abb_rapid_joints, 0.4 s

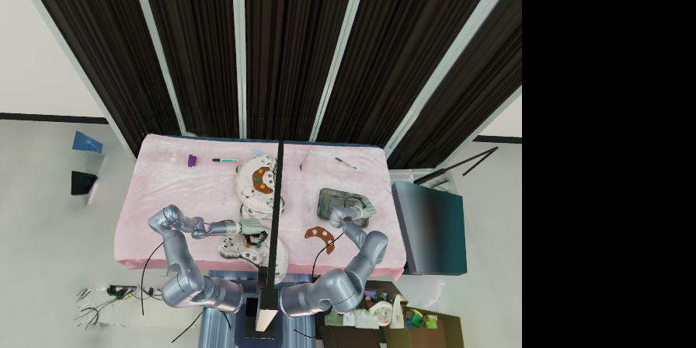R joints 40 -94 47 -63 14 70 -63, 465 -455 45, 42 28 -86, 53 -85 -1, 16, tips -18 97 114, -36 116 137, -40 79 98, -50 82 79, -68 78 74. L joints -61 -91 6 -77 107 42 -31, 268 19 58, -53 -31 -79, 49 -87 1, 16, tips -11 95 110, 6 114 138, 15 78 86, 28 81 72, 46 79 68. Camera -146 24 1382, 51 0 -86, 4 -100 3
T_ROB_R: MoveAbsJ [39.9,-94.1,47.2,-63.0,13.9,70.4,-63.4], vmax, fine, tool0;
T_ROB_R: g_MoveTo 16.0;
T_ROB_R: Set_thumb [-18.3,97.3,113.8];
T_ROB_R: Set_index [-35.8,115.7,137.1];
T_ROB_R: Set_middle [-39.8,78.6,97.7];
T_ROB_R: Set_ring [-50.5,82.4,78.7];
T_ROB_R: Set_little [-68.2,78.0,73.8];
T_ROB_L: MoveAbsJ [-60.5,-90.9,5.5,-76.6,107.2,42.3,-31.1], vmax, fine, tool0;
T_ROB_L: g_MoveTo 16.1;
T_ROB_L: Set_thumb [-10.9,94.7,110.4];
T_ROB_L: Set_index [6.0,114.2,138.2];
T_ROB_L: Set_middle [14.8,77.6,86.3];
T_ROB_L: Set_ring [27.6,80.6,72.3];
T_ROB_L: Set_little [46.0,78.8,68.2];

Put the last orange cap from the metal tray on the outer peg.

T_ROB_R: MoveAbsJ [31.9,-89.7,41.2,-85.7,4.9,73.4,-60.7], vmax, fine, tool0;
T_ROB_R: g_MoveTo 8.5;
T_ROB_R: Set_thumb [-18.4,97.2,113.9];
T_ROB_R: Set_index [-35.8,115.5,137.0];
T_ROB_L: MoveAbsJ [-60.7,-90.3,5.5,-77.5,106.8,41.7,-30.8], vmax, fine, tool0;
T_ROB_L: g_MoveTo 8.8;
T_ROB_L: Set_thumb [-10.8,94.5,110.9];
T_ROB_L: Set_middle [14.8,77.6,86.2];
T_ROB_L: Set_ring [27.5,80.6,72.2];
